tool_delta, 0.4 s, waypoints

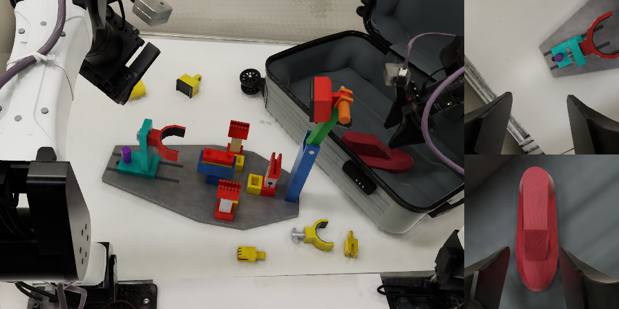R 419 599 605, -65 76 4, 6 0 100, 54. L -138 462 519, 18 80 57, 82 20 -54, 58. Camera 710, 10 76 64, 99 -13 0

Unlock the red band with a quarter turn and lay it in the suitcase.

R498502497500498500501 L508569506450487585484
